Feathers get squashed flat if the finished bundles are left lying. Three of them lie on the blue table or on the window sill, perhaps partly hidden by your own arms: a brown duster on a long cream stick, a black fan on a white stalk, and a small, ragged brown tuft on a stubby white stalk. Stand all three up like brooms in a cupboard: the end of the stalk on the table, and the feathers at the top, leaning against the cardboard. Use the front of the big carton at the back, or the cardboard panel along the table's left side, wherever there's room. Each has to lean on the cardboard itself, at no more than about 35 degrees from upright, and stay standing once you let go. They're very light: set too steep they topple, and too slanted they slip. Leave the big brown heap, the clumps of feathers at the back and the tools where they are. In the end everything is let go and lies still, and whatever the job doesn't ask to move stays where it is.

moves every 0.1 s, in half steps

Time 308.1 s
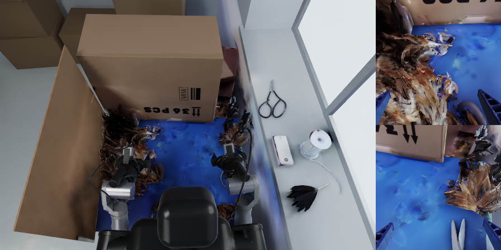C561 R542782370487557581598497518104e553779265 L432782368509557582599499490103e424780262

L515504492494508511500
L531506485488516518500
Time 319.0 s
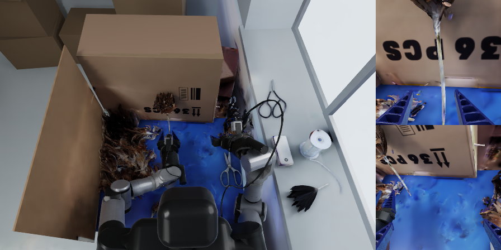C561 R535758381461557572591534522104e561767295 L468795408488512599599509511050e425756308

R576414457447504544500e661380539 L508538393446496523500
R607456428446510525500 L499530393446498516500
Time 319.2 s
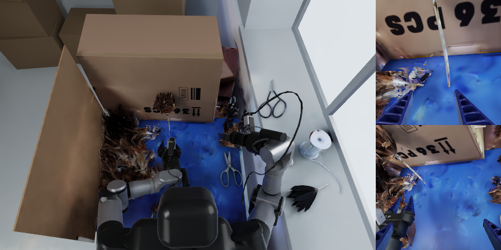C561 R544748374450564558583555511104e581752299 L468801394484535592597522509050e421756307

R607484415449510515500 L497520392447500510500e472504489
R603504406450510509500e615412430 L486512392449502506500e467506485
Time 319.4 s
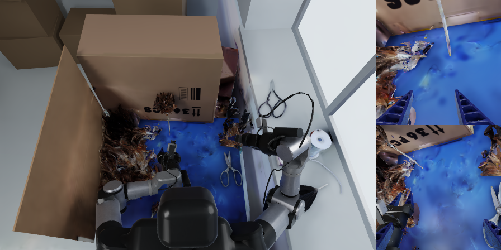C561 R554747364448571547580560498104e593743294 L466804382482552584596527504050e418756307

R603506406451512506500e599408422 L485508389450502500500
R601510405450512505500 L479504391450502500500
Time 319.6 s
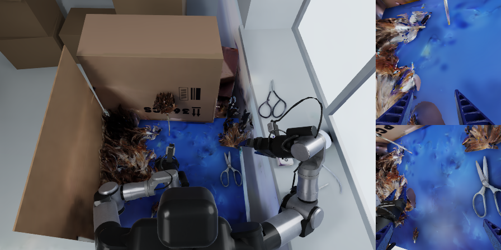C561 R562747357448576539579560489104e602736288 L465805373482563575596528499050e416756306

R601510405450512505500 L484504391450504500500
R602508403449514502500e549390426 L481506392451504498500
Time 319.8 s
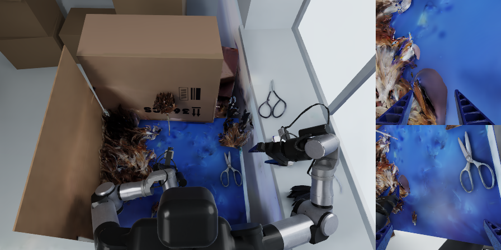C561 R574747344447582524577558472104e609723279 L462806358483579558596527491050e413754306

R603510401448514499500e534378432 L481506392451504498500
R604510404449516497500 L478506393450504500500
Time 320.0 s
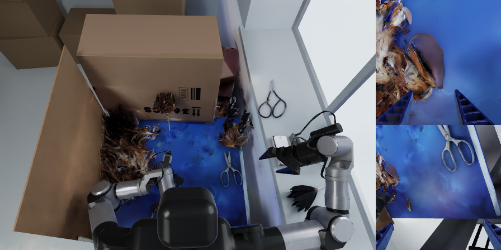C561 R584748334448585511576551460104e612710273 L461808346484590541596524484050e410751307

R606512405448520495500 L477500399452504501500e470440527
R612512410450530480500 L479504396453504499500
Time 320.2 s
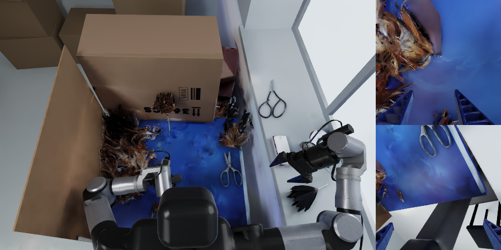C561 R595748325452588499574540446104e611699270 L458808334484596524595521479050e407746309

R621516415449538463500 L480506398454506498500
R613514438457544449500 L481508405456504497500
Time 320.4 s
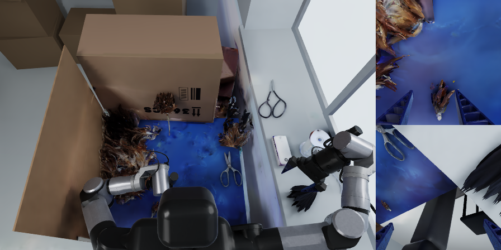C561 R607750317465593490569519430104e610691270 L456809324486599508595516473050e405745308

R566510470477528467500 L487504452476500498500e484476505
R515504490499508488500 L494502490493500501500e490466515
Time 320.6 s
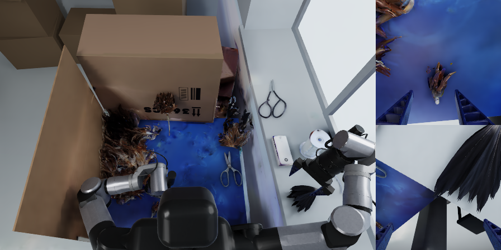C561 R612750315473595487565508424104e609688270 L456809319487599501595513472050e403744308

R541510479494522469500 L491502470484502500500
R571510470489538449500e525554461 L489504444474502497500
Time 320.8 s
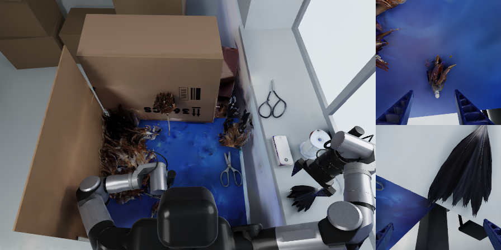C561 R617751313483598488558500419104e605678268 L455809315487599494595511470050e402742309

R562510474492534452500e550610459 L488506446476500498500
R537512499498526462500e554624472 L492504464482500499496e489474508
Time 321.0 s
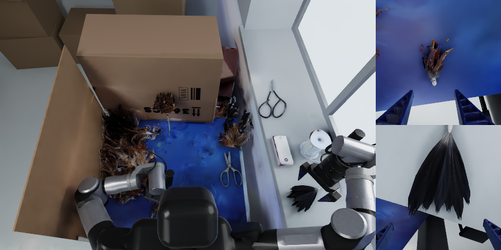C561 R621751310491599486551493414104e606680264 L454810309488598486595507468049e401741308

R533508511500522462500e545610484 L495504475487500500500e491462513
R521506516500514470500e537596495 L494502494
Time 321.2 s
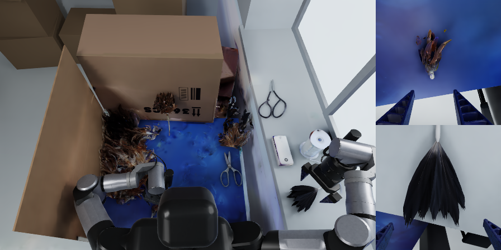C561 R624752309498599486545488412104e608683262 L453810307487598482595506468047e400738310

R511504517502508480500e530582503
R505502516502504488500e524568506
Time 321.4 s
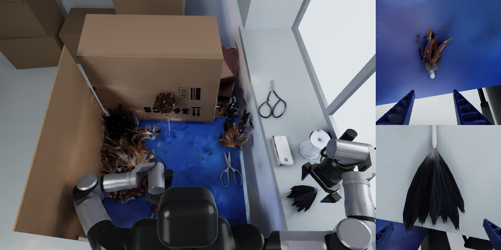C561 R625752310502599486543487411104e609686262 L453810307487597482595506468046e400738310

R500500513502502492500e519556508
R499500511e513544509
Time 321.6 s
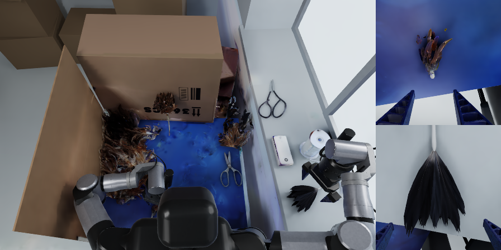C561 R625752310504599486542486410104e610689262 L453810307487597482595506468046e400738310

R497500510e510532507
R496500507e505520507
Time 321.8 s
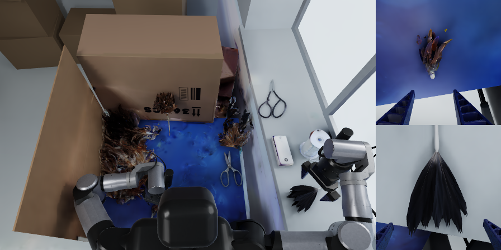C561 R625752311504599487542486410104e611691262 L453810307487597482595506468046e400738310

Re503512504
Re504510502
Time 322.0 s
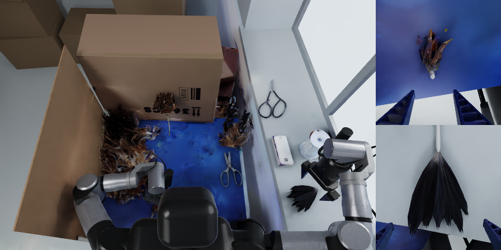C561 R625752312504599487542486410104e611691262 L453810308487597482595506468046e400738310

Re504510502
Re504510502
Re504510502
R502520496498502504500 L496514498500502500500
R506540494499502506500 L494530494500504500500
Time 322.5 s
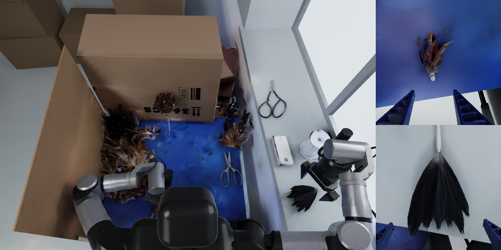C561 R625755311503599487542487410104e611691262 L453812308487598482594506468046e400738309

R508560489498504508500 L489552487500506500500
R508570489498504508500 L486566483500508500500e494504494
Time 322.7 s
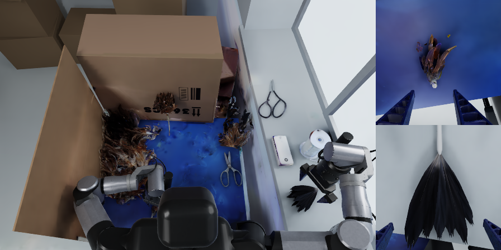C561 R625761311500599487541488410104e611691262 L452818307487598483594506466046e399740308

R506564485 L487560482e496500498
R502554488 L486548492
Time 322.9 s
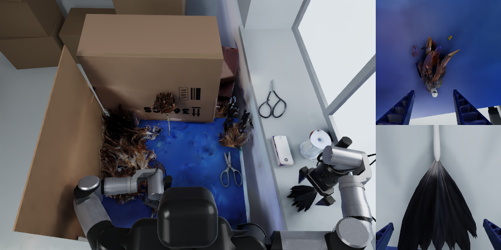C561 R626767310499599486541488409104e611691261 L450823305487598483593507464046e399740308

R499542490 L494536494
R499534493 L497528489
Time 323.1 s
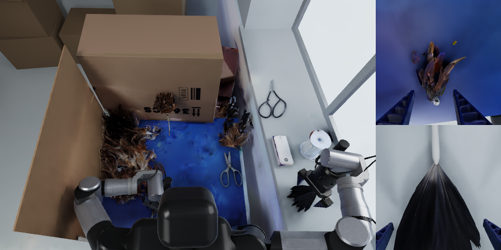C561 R626771309499599486540488409104e611691261 L450827305486598483593507464046e399741307

R497520496 L499514493
R499508497 L500504496
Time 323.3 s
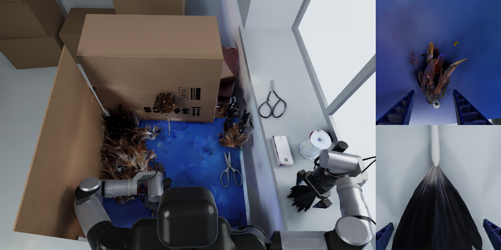C561 R626773309499599486541488409104e611691261 L449828304486598483593507465046e399742307

hold
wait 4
R500500500500500500494 L503500499500500500494
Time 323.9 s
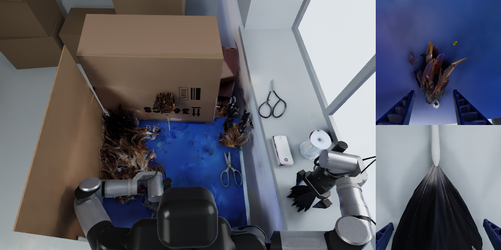C561 R626773309498599486541488410103e611691261 L450828304487598483593507464045e399742307

R500500500500500500494 L503500499500500500494
R500500500500500500488 L500500500500500500488
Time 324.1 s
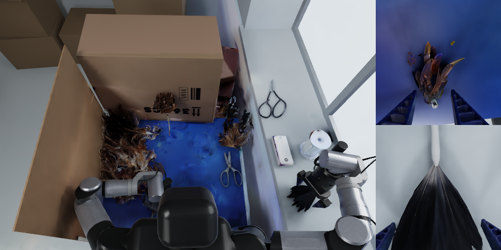C561 R626773309498599486541488410097e611691261 L450828304487598483593506464039e399742307

R500500500500500500488 L499500502500500500488
R500500500500500500488 L499500502500500500488
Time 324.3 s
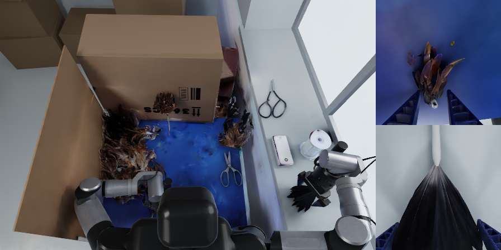C561 R626773309498599486541488410088e611691261 L450828304487598483593506464030e399742307

R500500500500500500488 L500500500500500500488
R500500500500500500488 L498500499500500500488
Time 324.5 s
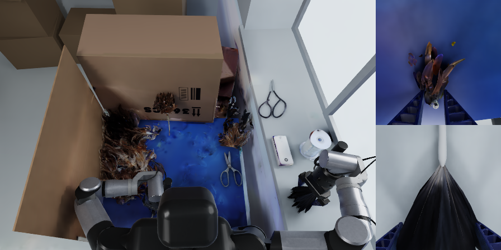C561 R626773309498599486541488410081e611691261 L450828304487598483593506464024e399742307

R500500500500500500488 L498500499500500500488
R500500500500500500488 L500500500500500500489
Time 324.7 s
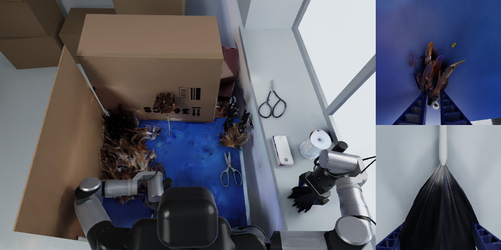C561 R626773309498599486541488410073e611691261 L450828304487598483593506464016e399742307

R500500500500500500488 L500500500500500500491
R500500500500500500488 L500500500500500500494
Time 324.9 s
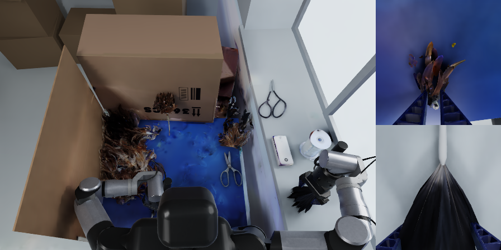C561 R626773309498599486541488410072e611691261 L450828304487598483593506464016e399742307

R500500500500500500494 L500500500500500500494
R500500500500500500494 L500500500500500500504
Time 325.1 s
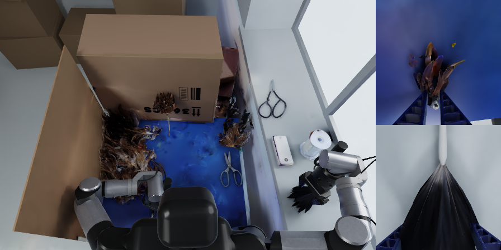C561 R626773309498599486541488410072e611691261 L450828304487598483593506464016e399742307

R499482506500500500494 L502482501
R496464512500500500504 L501462503
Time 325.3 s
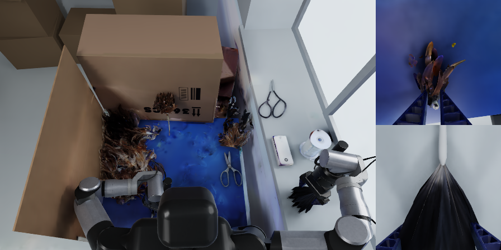C561 R626771308498599485541487410072e611691262 L450826304487598482593506464016e399741307

R495444522 L501442507
R496436525 L501434507
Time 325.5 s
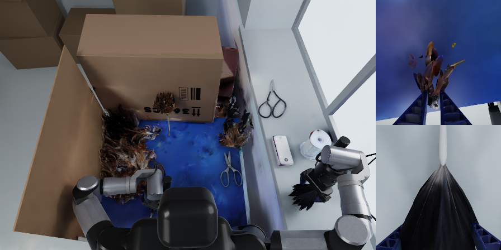C561 R625765310498599485541487410072e610690263 L450820304487597482593506464016e398738308

R497448523 L502448508
R498464517 L501464507e499462515
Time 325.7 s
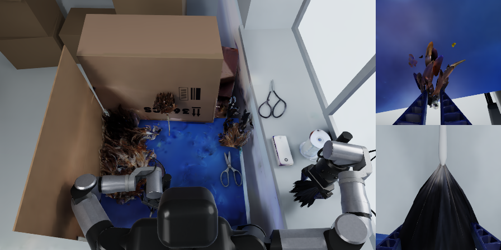C561 R625761312498599485541487410072e610690264 L450815305487598482593506464016e398735309

R499482506 L499482502e501470512
R500492504 L498494504
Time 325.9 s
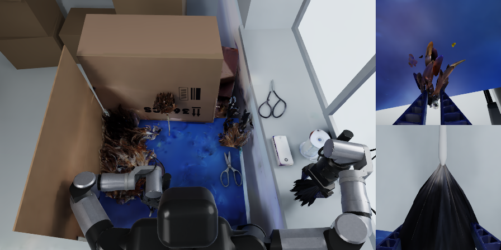C561 R625760313498599485541487410072e610690265 L450813305487598483593506464016e398732310

hold
hold
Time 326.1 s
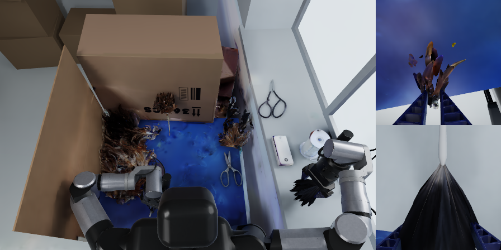C561 R625760313498599485541487410072e610690265 L450813305487598483593506464016e398732310

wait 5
R484498512504488502500 L491500500501494507500
R472496523505476503500 L480498498502488513500
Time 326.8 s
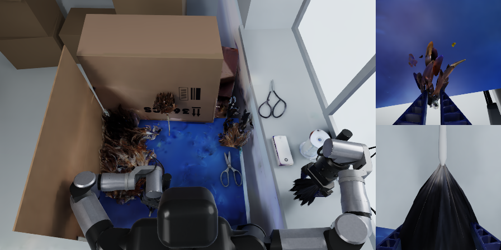C561 R623759314498599487546489412072e610689265 L449813305484597483594510467016e398732311

R441494546510454503500 L465496497505480525500
R420492564512436504500 L452494497507472533500e521478520
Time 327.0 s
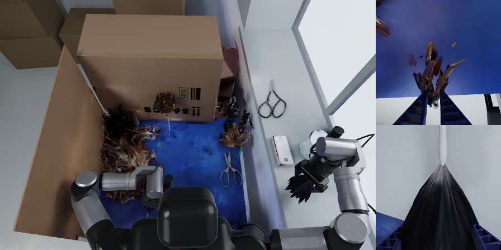C561 R619759317499599489556491417072e610689266 L446813305478596483595517474016e399732311

R402490577513422505500 L440492497514464542500e525472525
R398490579514416503500 L428492499519456549500
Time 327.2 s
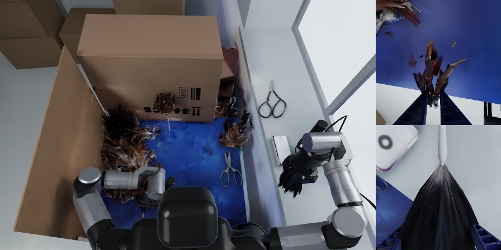C561 R607757328500600495581497442072e608687271 L437812304463592484593536493016e402729314

R396494583516412500500 L425494496522454548500
R396496583517412498500 L425494496524452547500
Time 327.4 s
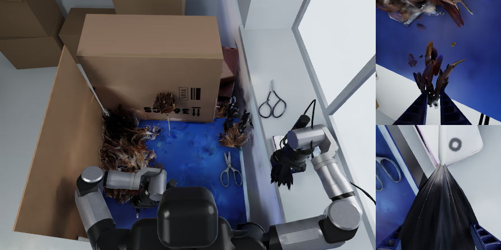C561 R597757336501600502596500471072e606685276 L430811304451585484585551513016e403729315

R399500582519412494500e483500552 L428496499528452545500e517484514
R401504583521412491500e483508552 L432498500532454542500e517478514
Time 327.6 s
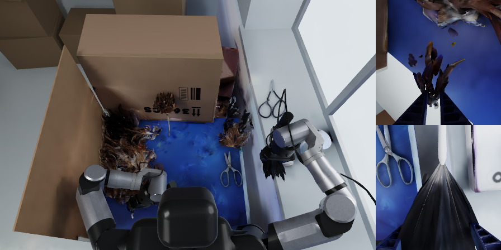C561 R587756345502600510600498501072e604685281 L422811304441579482572561534016e405728316

R399514582522410489500 L432498504537454541500
R401516578521410486500 L433500502538454539500
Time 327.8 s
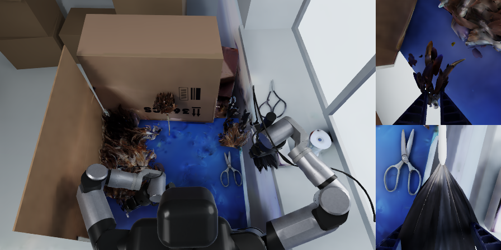C561 R577757354502598519594492533072e602685287 L415810304433572482555564554016e405728316

R412518575522414480500 L437502502538454534500
R413522576525416479500 L439504503542456532500e501488503
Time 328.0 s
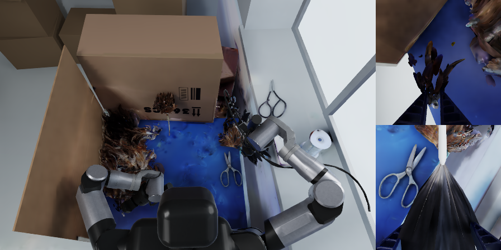C561 R568759363502596529578481559072e599685292 L409811304428567481536560571016e405728316

R417526573525416475500 L439506503545456531500e503482506
R421530571527418471500 L442506507545458531500
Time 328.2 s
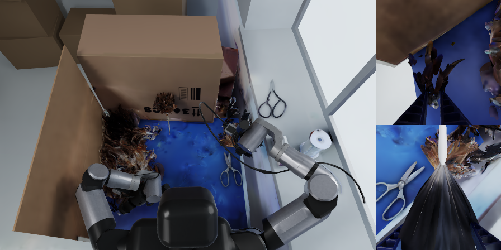C561 R559760372501592539554466577072e596686296 L403811305424562479517550585016e405727316

R422536569527422467500e477530547 L444506506546458529500
R430542567527426462500e477538547 L443506505546460529500
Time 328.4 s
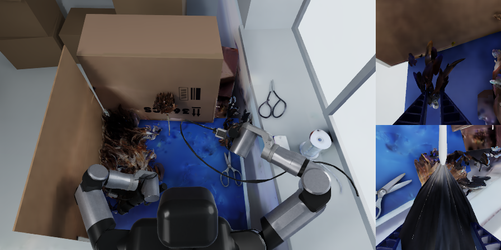C561 R552763380501587550526452584072e594689301 L398812305421557478499535594016e404727316

R428546566529426459500 L446506503542466527500
R434548564531430455500 L449508502540470526500e499508497
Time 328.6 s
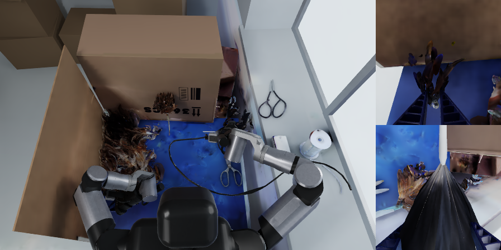C561 R547765386500581558503442581072e592692304 L394812306419554477488523597016e403728315

R438556560531434451500 L453518499528478520500e497510496
R440558561533438447500 L458528502518486512500
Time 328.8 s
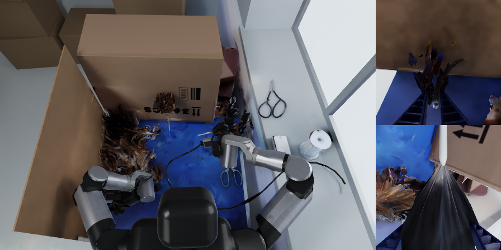C561 R540769394499573568473434570071e588696309 L389814306417551476478510597016e403729315

R444562561533444443500 L467530498508494507500
R448562563535448439500 L472528496
